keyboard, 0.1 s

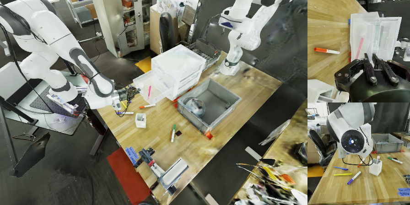R -113 717 622, 73 35 58, 28 -94 21, 14. Camera 924, 0 81 59, 100 0 0

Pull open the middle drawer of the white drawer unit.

> a2 s2 x14
